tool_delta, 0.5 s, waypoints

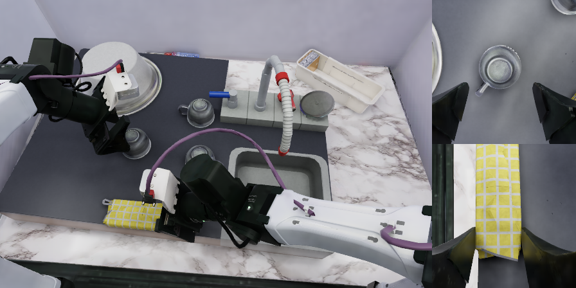R -102 586 179, -82 57 10, 10 -2 99, 58. L -225 529 361, 57 77 28, 46 -2 -89, 84. Camera 695, 0 85 52, 100 0 0

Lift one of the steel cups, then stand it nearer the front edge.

R527500546500495504459 L500500500500500500501
